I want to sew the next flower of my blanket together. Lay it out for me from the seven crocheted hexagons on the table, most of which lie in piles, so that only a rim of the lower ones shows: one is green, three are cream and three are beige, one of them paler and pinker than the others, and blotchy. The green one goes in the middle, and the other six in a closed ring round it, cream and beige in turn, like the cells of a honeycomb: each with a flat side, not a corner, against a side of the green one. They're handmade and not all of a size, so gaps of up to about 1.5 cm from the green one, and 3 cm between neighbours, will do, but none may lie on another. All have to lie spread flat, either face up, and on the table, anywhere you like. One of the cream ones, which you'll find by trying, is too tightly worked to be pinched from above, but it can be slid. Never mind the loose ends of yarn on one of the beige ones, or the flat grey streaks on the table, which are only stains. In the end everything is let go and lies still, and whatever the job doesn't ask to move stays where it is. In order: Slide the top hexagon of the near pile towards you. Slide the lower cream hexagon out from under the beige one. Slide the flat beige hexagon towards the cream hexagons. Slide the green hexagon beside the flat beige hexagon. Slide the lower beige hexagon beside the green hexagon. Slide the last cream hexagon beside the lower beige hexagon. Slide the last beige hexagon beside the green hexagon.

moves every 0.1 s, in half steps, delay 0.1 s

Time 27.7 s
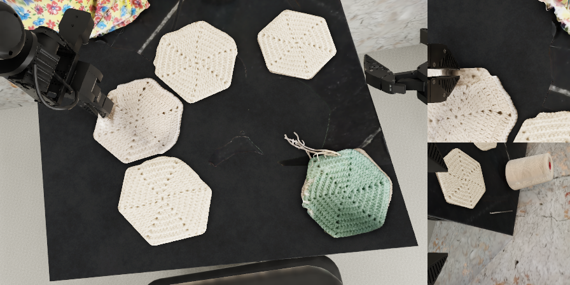C573 R565680348466558574591501542108e595665224 L426707329500600500596500471009e395607267

hold
hold
R496500498
R494500498
hold
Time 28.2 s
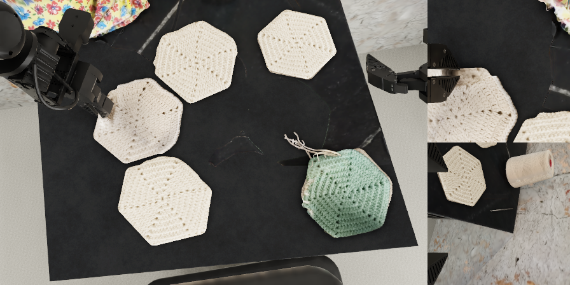C573 R566680348467558574591500541108e597663223 L426707329500600500596500471009e395607267

hold
hold
hold
hold
L500498500500500500536
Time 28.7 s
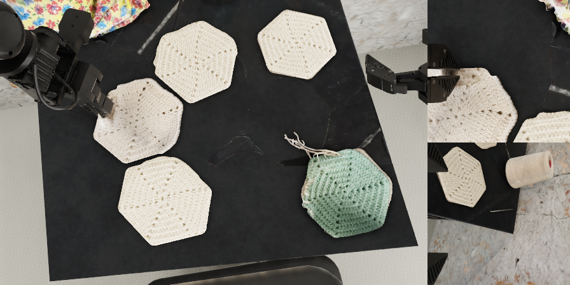C573 R565680348466558574591501541108e598663223 L426707329500600500596500471009e395607267

L500496500500500500536
R499504482492498496460 L498472500500500500530
R498508464485494489460 L494450500500500500512
R494504456483492485460 L476438505
R494506452481492485460 L464438504
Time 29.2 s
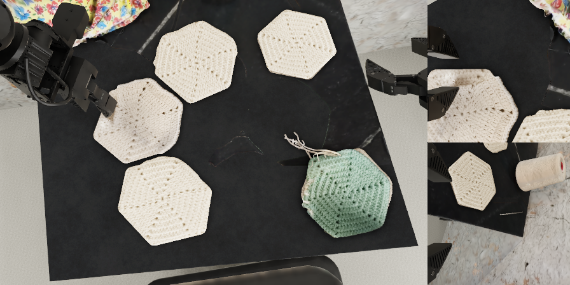C573 R565682343468566568590500543080e600661225 L425701328500600500596500471043e394604266

R492506456483492487470 L460444504e491450490
R493510450479490485480e550454533 L458460506e492454492
R489518435473488483491e580420538 L446474505
R504512454481492485500e571426528 L464488500
R507516444477492481500e566418533 L488494501
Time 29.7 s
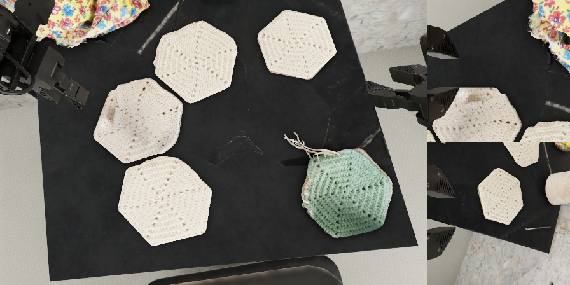C573 R562685330471580553587498550044e608653232 L415691329500600500596500470043e391596264

R503528434471490478500
R500520458481492487500 Le506480502
R498520462481492487500e539428528 Le508478502
R495528444475490483500e550392539
R506526456481492485500
